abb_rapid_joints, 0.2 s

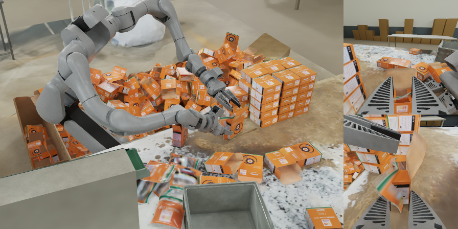R joints -6 -21 -61 -79 38 -36 19, 602 177 51, 34 72 -60, 89 -46 -5, 50. L joints -55 77 155 -108 -79 -29 2, 617 227 166, 81 -49 -34, -51 -86 4, 49. Camera 908 -1462 1270, -28 78 -56, 94 34 0
T_ROB_R: MoveAbsJ [-5.8,-20.9,-60.6,-79.3,38.2,-35.7,19.4], vmax, fine, tool0;
T_ROB_R: g_MoveTo 50.2;
T_ROB_L: MoveAbsJ [-55.5,77.3,155.1,-108.0,-78.7,-28.7,2.1], vmax, fine, tool0;
T_ROB_L: g_MoveTo 49.0;

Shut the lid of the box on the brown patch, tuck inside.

T_ROB_R: g_MoveTo 47.1;
T_ROB_L: MoveAbsJ [-59.2,76.8,153.6,-108.9,-81.1,-24.7,1.7], vmax, fine, tool0;
T_ROB_L: g_MoveTo 48.7;
